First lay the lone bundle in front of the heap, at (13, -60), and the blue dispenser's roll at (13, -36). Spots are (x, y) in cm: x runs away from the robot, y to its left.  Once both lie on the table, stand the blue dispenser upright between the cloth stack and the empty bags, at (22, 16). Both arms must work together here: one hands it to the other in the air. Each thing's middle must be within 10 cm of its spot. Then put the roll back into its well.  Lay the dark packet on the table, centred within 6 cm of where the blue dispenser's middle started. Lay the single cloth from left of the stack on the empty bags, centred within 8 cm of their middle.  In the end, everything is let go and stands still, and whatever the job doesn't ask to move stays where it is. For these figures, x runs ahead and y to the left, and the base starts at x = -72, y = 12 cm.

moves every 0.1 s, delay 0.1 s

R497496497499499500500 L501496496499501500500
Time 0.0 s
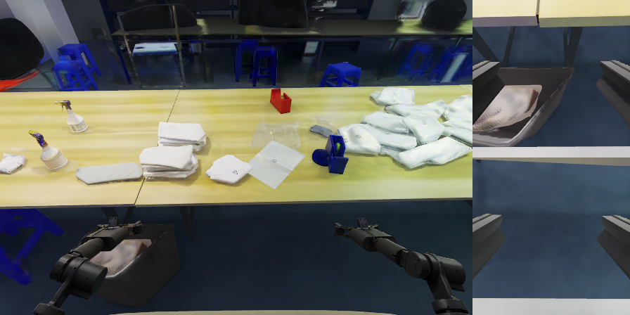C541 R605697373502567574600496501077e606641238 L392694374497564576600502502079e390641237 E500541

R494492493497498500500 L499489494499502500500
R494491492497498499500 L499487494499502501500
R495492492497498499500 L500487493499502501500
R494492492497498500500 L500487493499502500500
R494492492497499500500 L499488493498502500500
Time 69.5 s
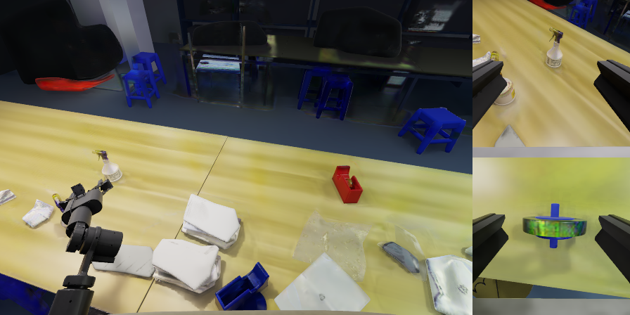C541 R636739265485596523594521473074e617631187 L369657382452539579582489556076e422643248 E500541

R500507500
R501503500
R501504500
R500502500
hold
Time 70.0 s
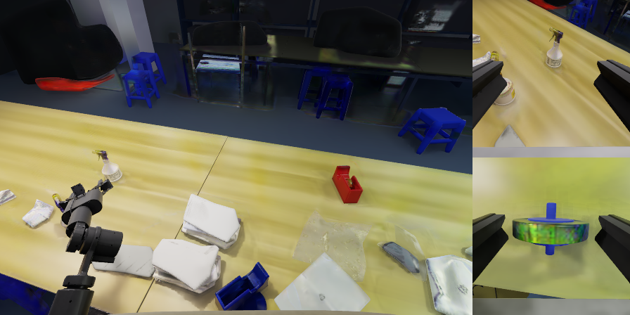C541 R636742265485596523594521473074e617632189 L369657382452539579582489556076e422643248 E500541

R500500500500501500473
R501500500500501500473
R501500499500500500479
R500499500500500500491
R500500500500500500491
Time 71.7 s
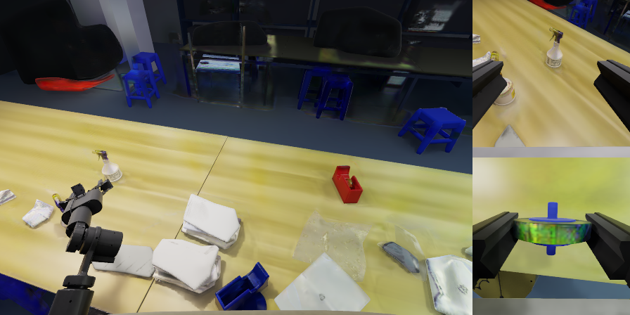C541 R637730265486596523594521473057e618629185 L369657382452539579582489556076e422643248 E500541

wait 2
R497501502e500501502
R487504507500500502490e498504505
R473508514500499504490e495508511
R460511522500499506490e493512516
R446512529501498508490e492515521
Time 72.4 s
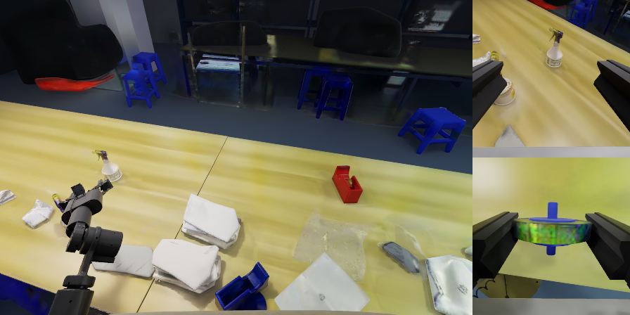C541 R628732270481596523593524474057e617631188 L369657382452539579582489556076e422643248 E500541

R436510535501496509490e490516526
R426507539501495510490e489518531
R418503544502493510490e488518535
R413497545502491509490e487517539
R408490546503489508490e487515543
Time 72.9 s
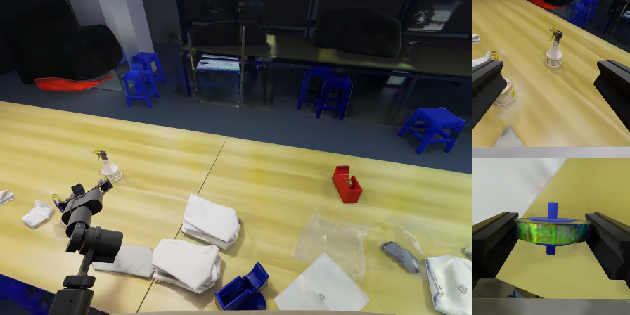C541 R589736289463590521589541483057e611640203 L369657382452539579582489556076e422643248 E500541

R406484544504487507490e487513545
R409478540505485506490e487510547
R413473536506484504490e488507548
R420471531507484501490e489504549
R428470526508483499490e490500548
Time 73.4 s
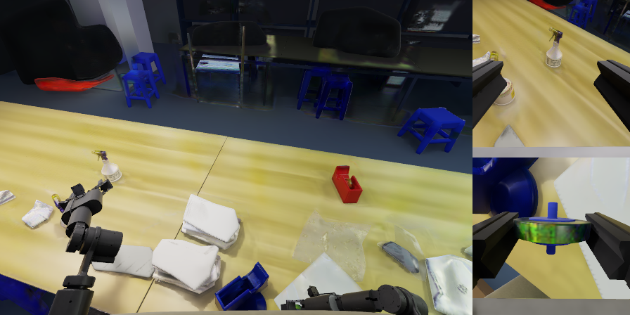C541 R540726309448584516586551509057e605645228 L369657382452539579582489556076e422643248 E500541

R436471521510483497490e491497547
R445473518511484495490e493494545
R454476514511485494490e493492543
R465478515512486493490e494490540
R473482513511487493490e495489536
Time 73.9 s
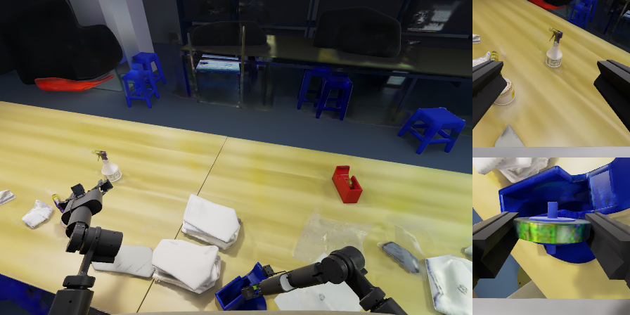C541 R509711319451586517581537545057e600643253 L369657382452539579582489556076e422643248 E500541

R479485512511489493490e496489532
R485487511510491494490e497490526
R490490510508493495490e498491520
R494494508506496496490e498493515
R497496505504497498490e499496508
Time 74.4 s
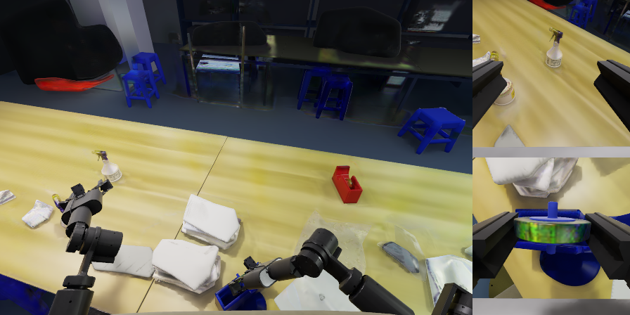C541 R501706323457587523576522561057e598639266 L369657382452539579582489556076e422643248 E500541

R499498502e500498503
hold
hold
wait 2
R499506500
R498512499
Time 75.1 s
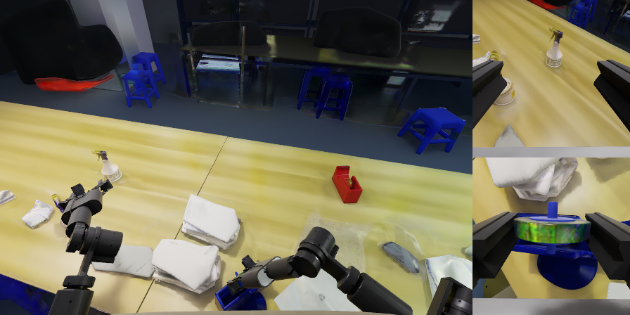C541 R501706325457587525576519562057e598638267 L369657382452539579582489556076e422643248 E500541

R498513499
R498513499
R498513499
R498513498
R498510499
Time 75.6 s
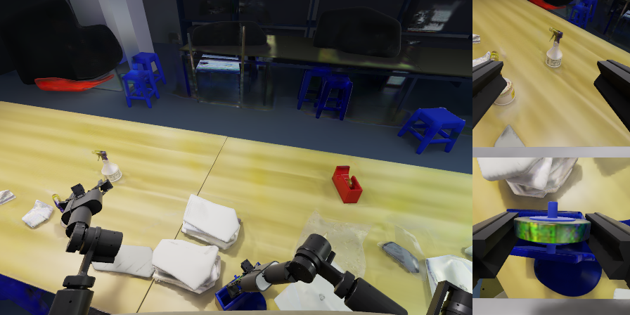C541 R500713324457587525576519562057e597639266 L369657382452539579582489556076e422643248 E500541

R499509500
R499510500
R499509500
R499508501
R499508500
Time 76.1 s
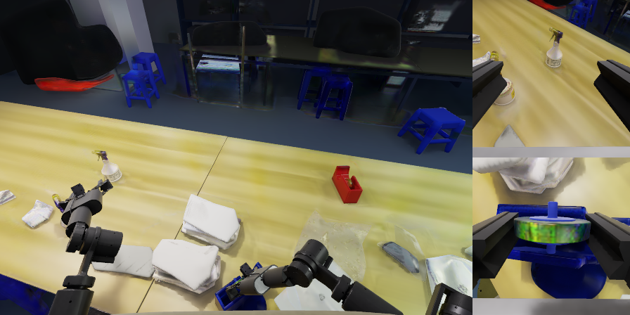C541 R499718324457587525576519562057e596639265 L369657382452539579582489556076e422643248 E500541

R500507500
R500505500
R500505500
R499505500
R499503500
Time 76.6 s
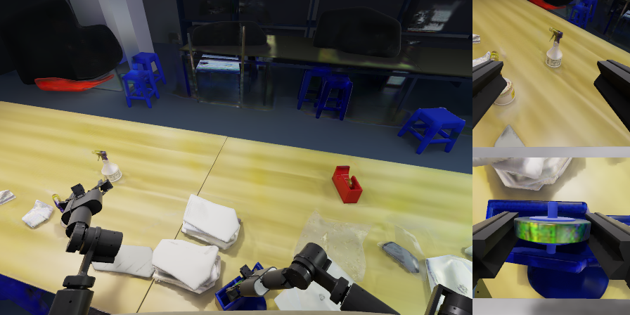C541 R499722324458587525576519562057e595639264 L369657382452539579582489556076e422643248 E500541

R500502500
R500503500
R500504500
R500502500
R501501498
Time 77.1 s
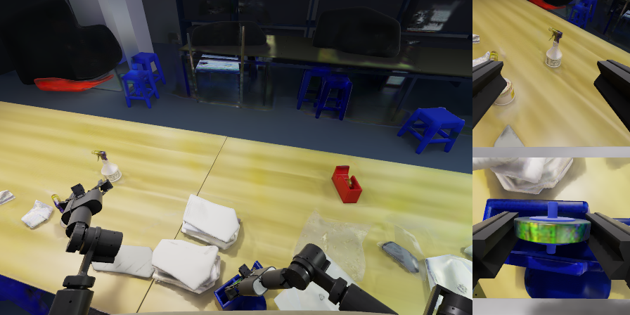C541 R498722326456586526575519563057e595639264 L369657383452539579582489555076e422643248 E500541

R503501496
R503501496
R503502496
R502501496
R503501496
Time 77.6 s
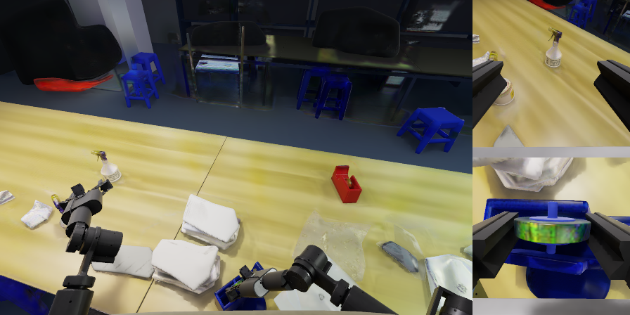C541 R499722324456586526575519563057e595639264 L369657382452539579582489556076e422643248 E500541

R503502496
R502501497
R502500497
R502500497
hold
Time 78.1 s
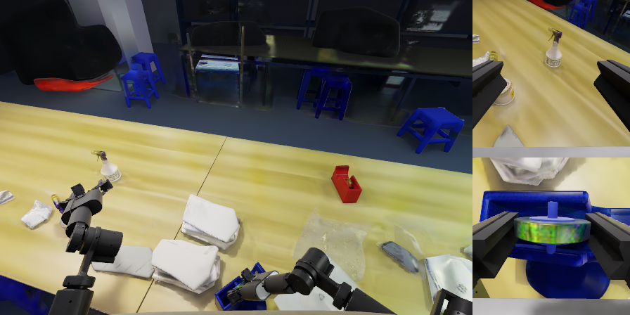C541 R500723323457586526575519563057e596640263 L369657382452539579582489556076e422643248 E500541

hold
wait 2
R501506499494500496490
R502512497489500493490
R501507497493500495490
R501506500494500496490
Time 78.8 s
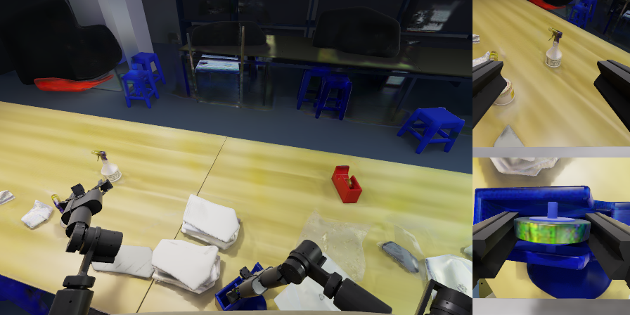C541 R500726322462591518577520561057e589636269 L369657382452539578582489556076e422643248 E500541

R501510501491500494490
R500511501490500493490
R499509502490499493490
R498503502494500497490
R498498501
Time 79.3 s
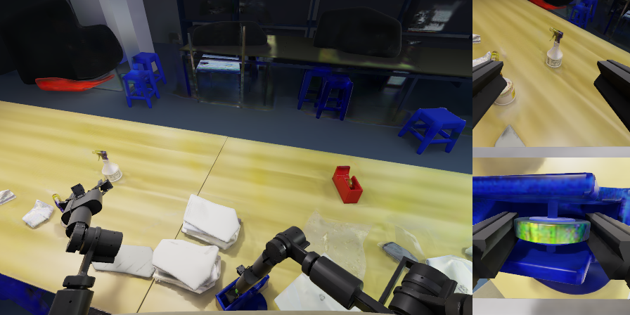C541 R501732322473596502579521558057e578630276 L369657382452539579582489556076e422643248 E500541

R499499500500500500517
R499500501500500500517
R500499501500500500514
R500499500500500500505
hold
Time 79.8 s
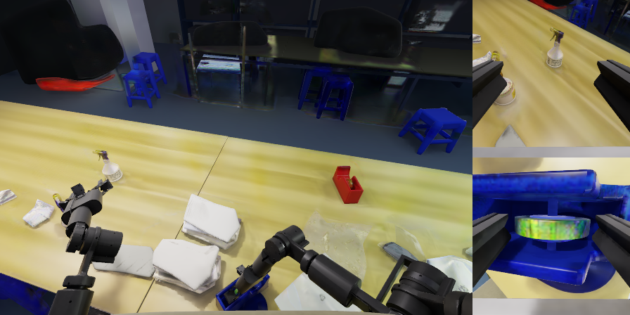C541 R501732322473596501579521557071e577629277 L369657382452539579582489556076e422643248 E500541

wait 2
R500495500500500500506
R500491500500500500506
R500489500500500500505
R500487500
R500486500
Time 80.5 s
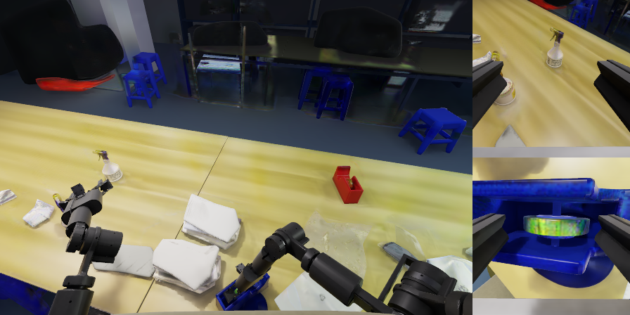C541 R501728322473596501579522557074e578630277 L369657382452539579582489556076e422643248 E500541

R501486500
R501486500
R500486500
R500487500
R501487500e507497507
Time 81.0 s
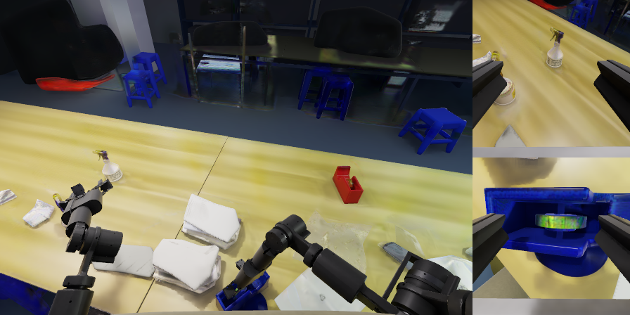C541 R501721322473596501579522557074e581630278 L369657382452539579582489556076e422643248 E500541

R501491500e506497506
R500497501
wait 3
B499495500
B498491500
B496486500
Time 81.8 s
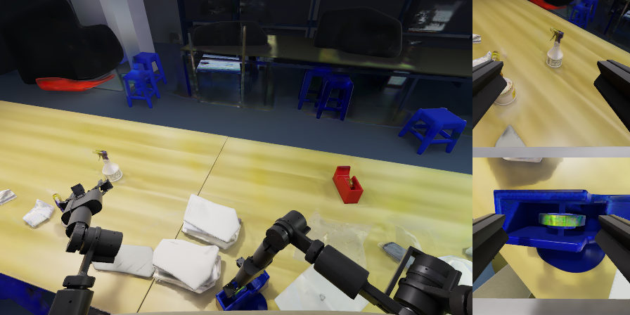C541 R502718321473596501579522557074e583629279 L369657382452539579582489556076e423643248 E500541

B496483500
B495482500
B496481500
B496481500
B496481500
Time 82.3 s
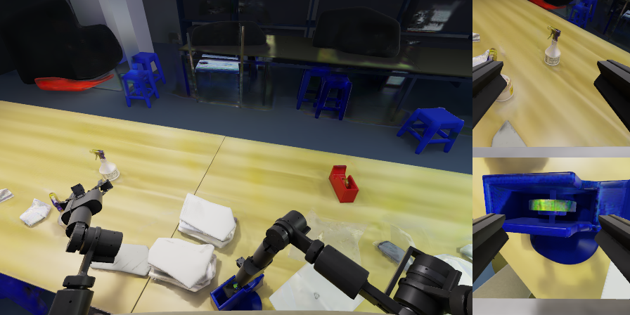C541 R500713322473596501579522558074e581625281 L367652382452539578582489556076e421639248 E500541

B496481500
B496482500
B496482499
B496482499
B495481500
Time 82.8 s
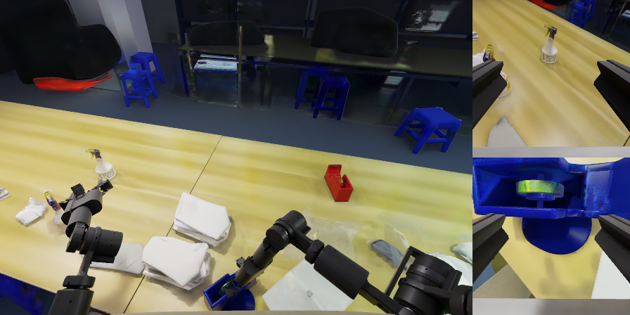C541 R504715321473596501579522557074e584626278 L372654382453539579583489555076e424641248 E500541

B495481500
B495481500
B496481500
B496482499
B496482499
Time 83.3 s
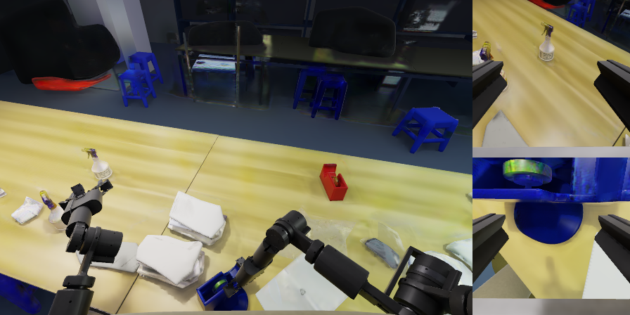C541 R508710322473596501579522558074e588621281 L375649383452539578582489556076e428636248 E500541

B496482500
B496482500
B496481500
B496481500
B496481500
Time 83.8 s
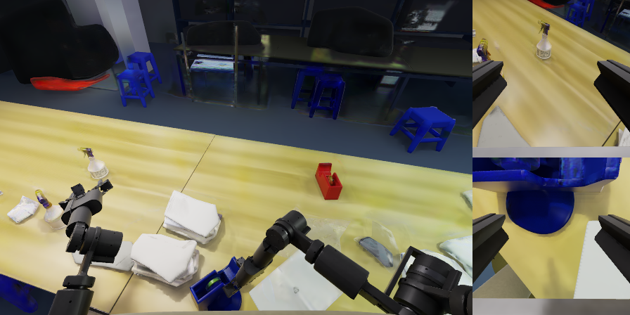C541 R501711322473596501579522557074e581622280 L368650383452539579582489556076e421637248 E500541

B496481499
B496482499
B496482500
B496482500
B496482500
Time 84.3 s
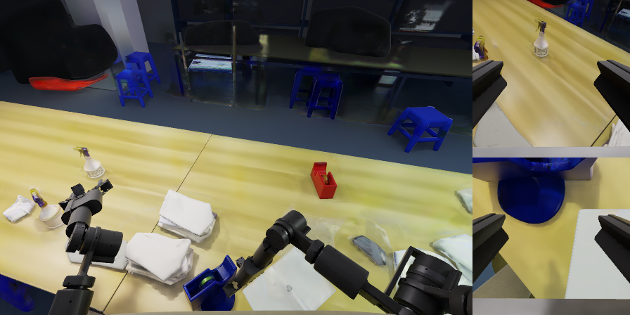C541 R503715322473596502580522556074e583626279 L371653385454539579583489554076e422640249 E500541

B496481500
B495481499
B495481499
B495481500
B496482500
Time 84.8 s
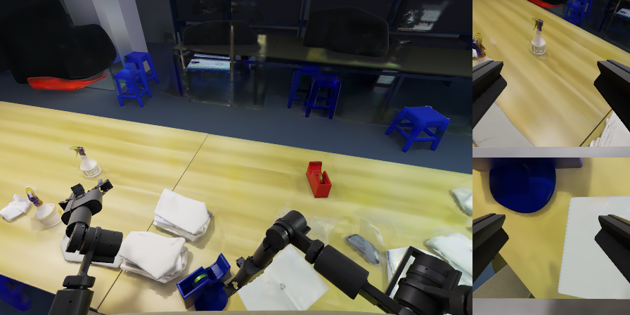C540 R502710324473596501579522557074e582621282 L370649385453539579583489555076e422635251 E500541

B496482500
B496482500
B496482499
B496481500
B496481500
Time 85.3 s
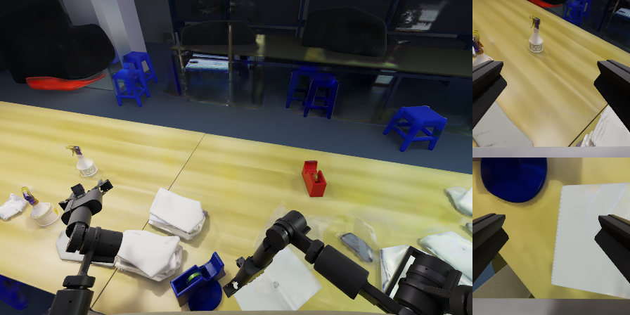C541 R500713321473596501579522557074e580624279 L367652382452539579582489556076e420638248 E500541

B497486500
B498491500
hold
hold
hold
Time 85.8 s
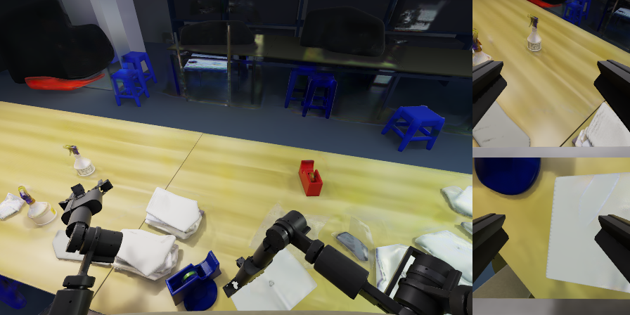C541 R500712324473596501579522557074e581623282 L368651385453539579583489555076e420638251 E500541

hold
R507502504e504501500
R526509515501500499500e514503501
R551518529502501498500e527504501
R575524542504503497500e538505501
R598525550505504496500e547504500
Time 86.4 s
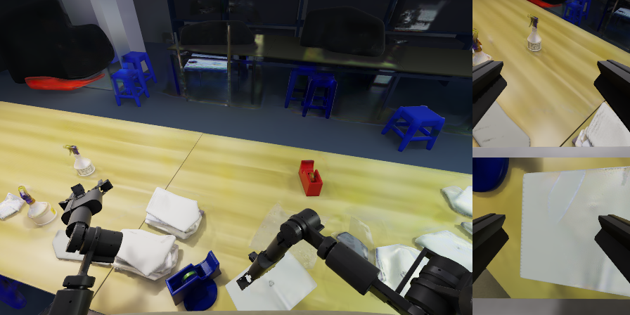C541 R515717334475597504580519557074e589624282 L367651385453539579583489555076e420638251 E500541

R619522556507503495500e554501499
R633514557509504493500e557498497
R641504552510504491500e556494495
R644494547510503490500e554490494
R634486539510502489500e548487494
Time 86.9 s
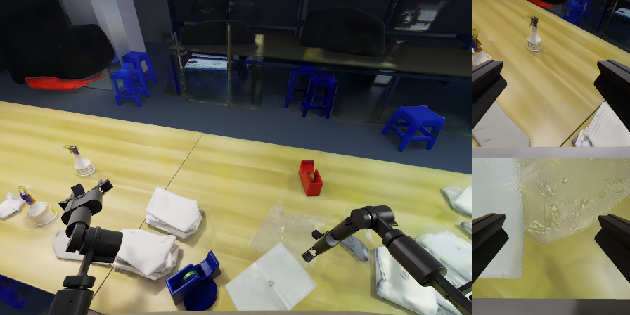C541 R590724365489597522584496555074e618623280 L367651386453539579583489555076e420638251 E500541

R616480530509502490500e540487494
R589480520507502492500e529489494
R554486511504501495500e517493497
R519494504e506496500
R503498501
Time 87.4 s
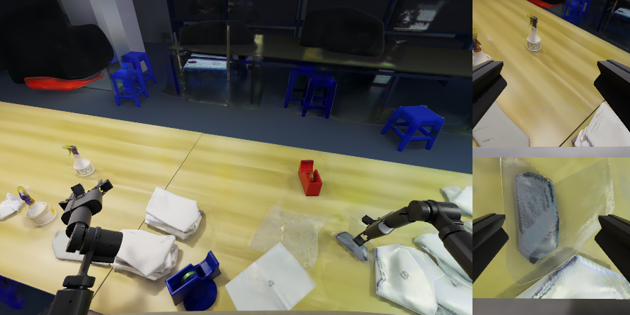C541 R629717375502595533583481552074e633619278 L368651386453539579583489555076e420638251 E500541

hold
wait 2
R498506501501500500500
R498512501503501501500
R497513501504501501500
R497513500504500501500
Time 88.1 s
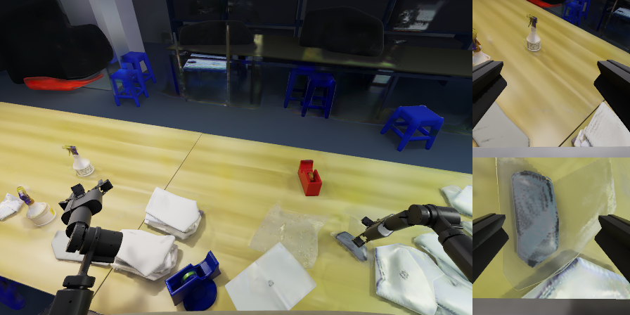C541 R629720376501593536584480551074e633620277 L367651386453539579583489555076e420638251 E500541

R497513501503500501500
R498514501503501501500
R497513502504501501500
R498510500
R498510500
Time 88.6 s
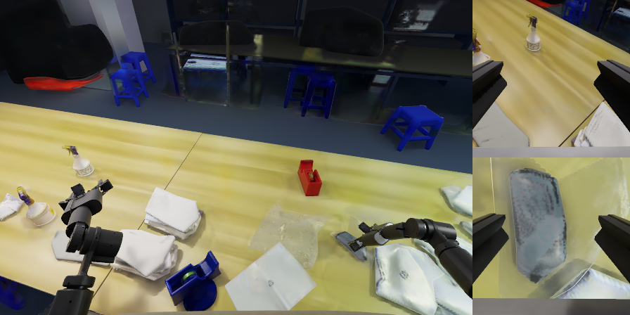C541 R627727376500591541584478549074e630623274 L367651386453539579583489555076e420638251 E500541

R499512501
R500514499
R500513500
R499513500
R499512501
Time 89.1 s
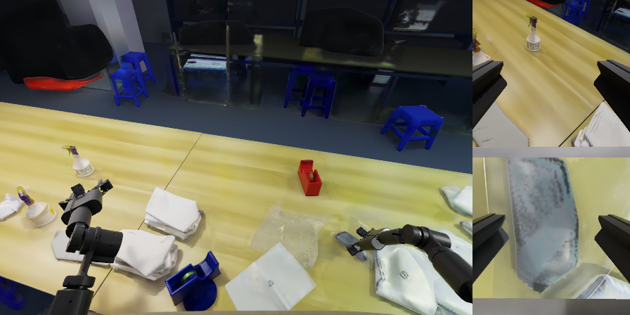C541 R627735376500591541584478549074e626624276 L367651386453539579583489555076e420638251 E500541

R500507501
R499503501
R499503500
hold
hold
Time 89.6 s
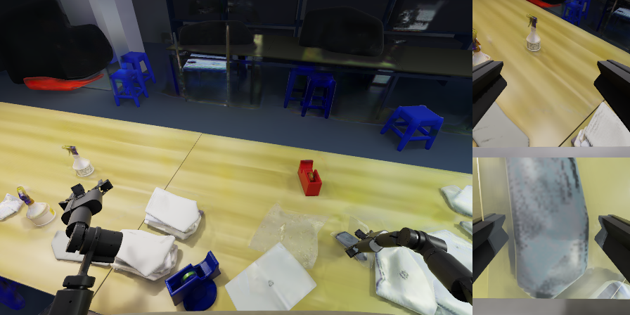C541 R627738376500591541584478549074e624624278 L367651386453539579583489555076e420638251 E500541

R500500501501500501475
R500500501501500501475
R500499500500500500481
R500500499500500500490
R500500500500500500490
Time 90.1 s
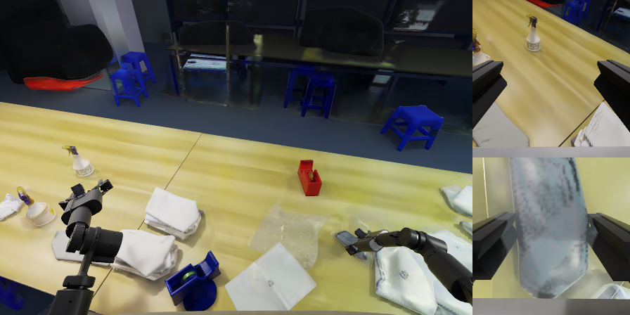C541 R627737377500590543585478548060e624624278 L367651386453539579583489555076e420638251 E500541

R500500500500500500490
R500493500
R500487500
R501487500
R501487500
R501486499
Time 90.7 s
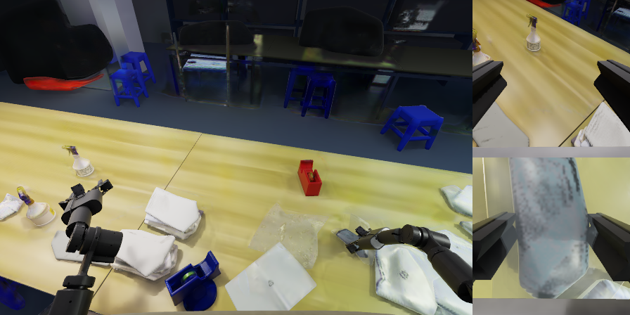C541 R626732377499590543585478548060e627624276 L367651386453539579583489555076e420638251 E500541

R501486499
R501486500
R501486500
R501491500
R501498500
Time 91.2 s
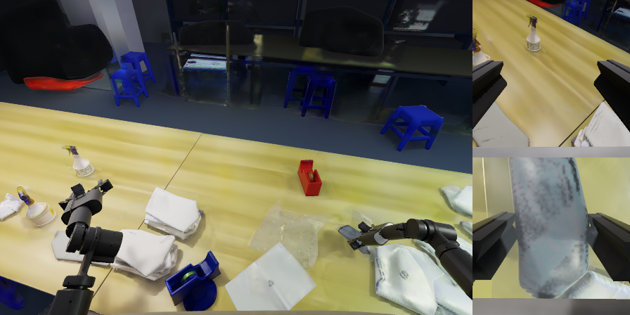C541 R627725377499590543585478549060e631623273 L367651386453539579583489555076e420638251 E500541

hold
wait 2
R500499499e501500499
R499499497e502499498
R497500494499501499490e504499497
R495501491499501498490e505499495
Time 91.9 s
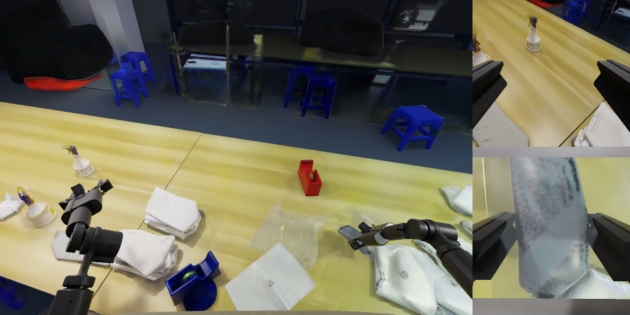C541 R626725376500591542585478548060e632623272 L367651386453539579583489555076e420638251 E500541

R493501488500501497490e507499493
R491501485500501497490e508499491
R489503480499501498490e509498491
R487504477499502498490e510498490
R485504474e511497489
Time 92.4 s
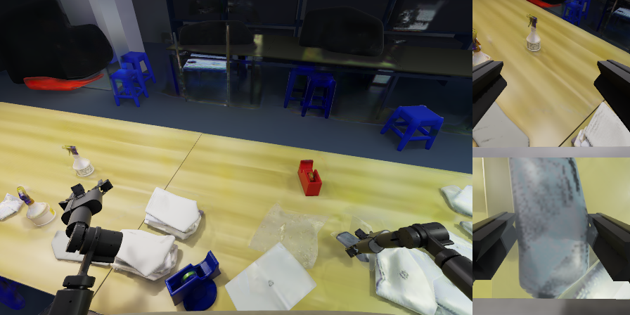C541 R620726366505591541586475545060e637622268 L367651386453539579583489555076e420638251 E500541

R482504470500501499490e512496488
R481504467500502499490e512496488
R478503464500502500490e512496489
R479503462500502501490e512495489
R479503460500501502490e512494489
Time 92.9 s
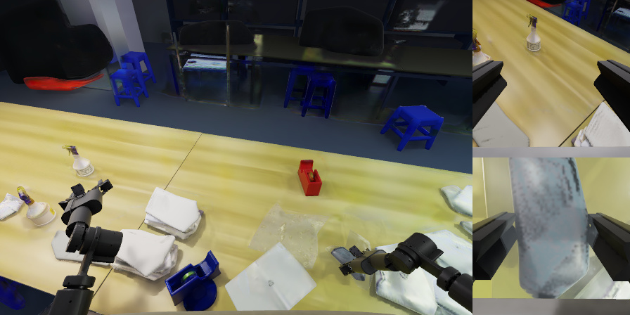C541 R609728348507591541588475540060e643621262 L367651386453539579583489555076e420638251 E500541

R478503459500502503490e512494489
R479502459499502503490e511494490
R481500461499501504490e510494491
R482499463499502504490e510494492
R486499467499502503490e507495494
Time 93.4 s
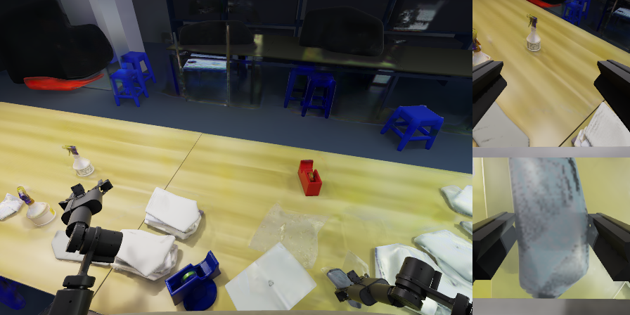C541 R599729329503592540591481537060e648618257 L367651386453539579583489555076e420638251 E500541

R488498474499501503490e506496495
R492498480499501503490e505496496
R495499488e503498497
R498500495e500500499
hold
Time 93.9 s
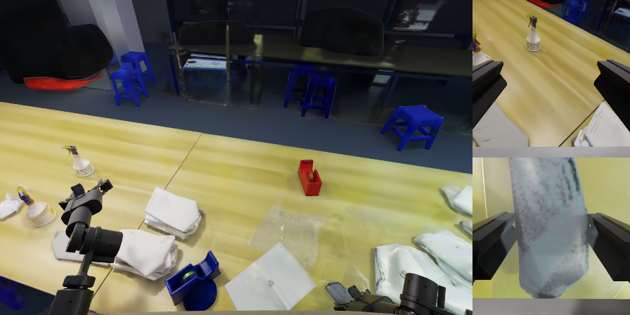C541 R595729318499592538593486535060e650616255 L367651386453539579583489555076e420638251 E500541

hold
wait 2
R500505500
R500511500
R500514500
R500514500
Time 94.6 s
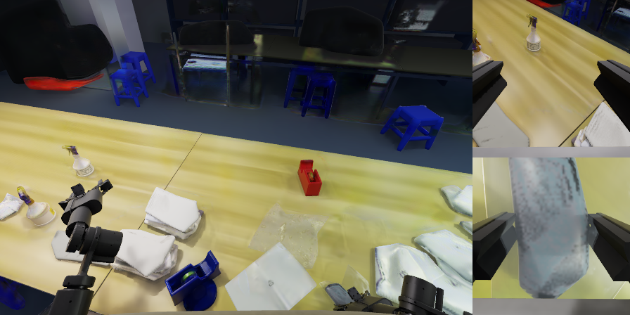C541 R595733318500592538593486535060e649618255 L367651386453539579583489555076e420638251 E500541

R500509500
R499504500
R500504500
R500503500500500500518
R500500500500500500518
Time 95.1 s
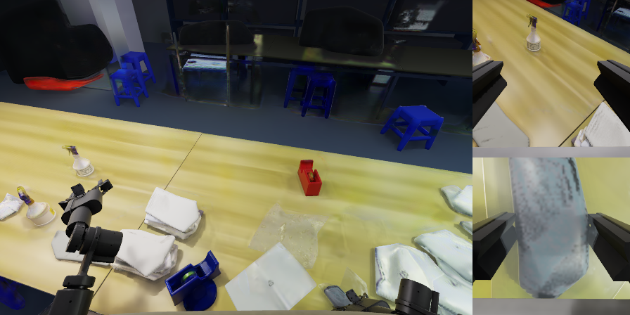C541 R595736318500592538593486535062e648619254 L367651386453539579583489555076e420638251 E500541

R500499500500500500515
R500500500500500500506
hold
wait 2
R500493500
R500488500
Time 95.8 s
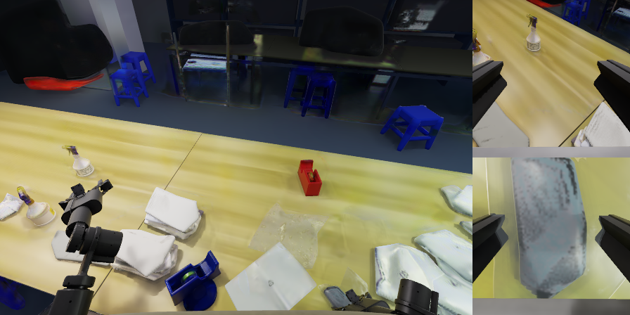C541 R594735318499592538593486535075e648619254 L367651386453539579583489555076e420638251 E500541

R501487500
R501486500
R500486500
R501486500
R501486500
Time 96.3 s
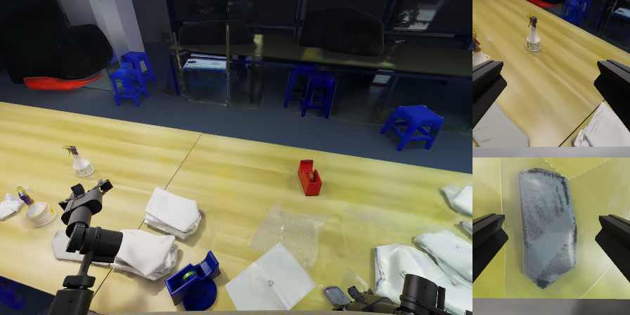C541 R594727318499592539593486535075e651616255 L367651386453539579583489555076e420638251 E500541

R501486500
R500492501
R500492500
R500487500
R500486500
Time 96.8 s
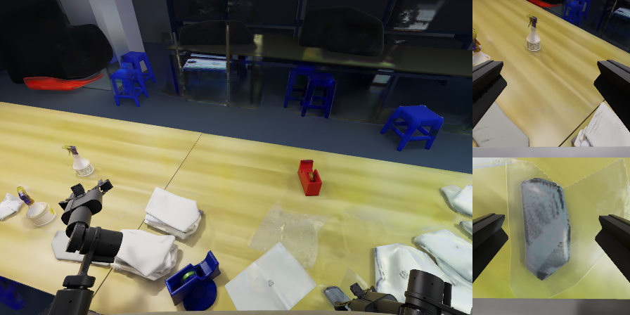C541 R594721318499592538592486535075e653613256 L367651386453539579583489555076e420638251 E500541

R501486500
R501486500e506490508
R501486500e505490510
R501486501
R501486501
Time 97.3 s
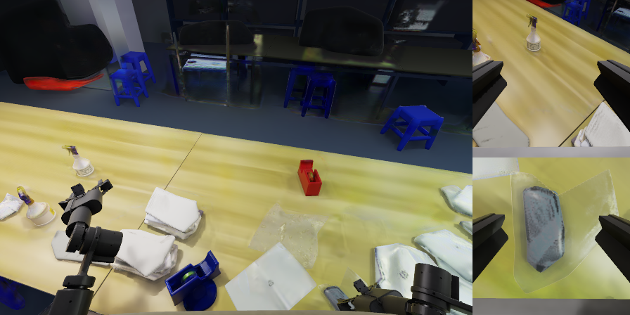C541 R594715318499592539592486535075e656610259 L367651386453539579583489555076e420638251 E500541

R500491501
R500497500
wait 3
B501501494
B502503488
B504505483
